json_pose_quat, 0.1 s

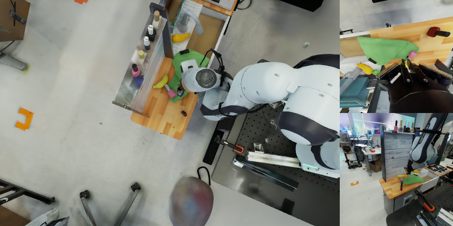R 617 -41 108, 23 -1 -97, 7 100 1, 12. Camera 584 162 1259, 2 -5 -100, -91 -42 0
{"arm": {"position": [0.617, -0.041, 0.108], "rotation": [0.115, 0.038, 0.993, -0.001], "gripper": 0.012}}

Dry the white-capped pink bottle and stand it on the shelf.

{"arm": {"position": [0.635, -0.030, 0.133], "rotation": [0.091, 0.119, 0.989, -0.012], "gripper": 0.032}}
